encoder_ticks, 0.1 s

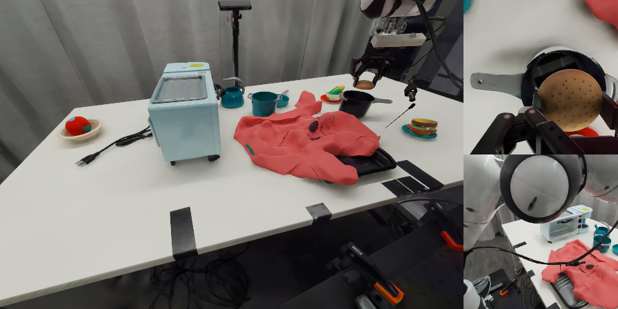R joints -31 44 0 -76 0 119 1, 631 -378 131, -2 0 -100, 52 85 -1, 63. Camera 138 385 399, 73 -28 -62, -39 -92 -4
1694,2545,2052,1183,2044,3406,2061,63

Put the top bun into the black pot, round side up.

1689,2548,2055,1184,2051,3416,2051,23
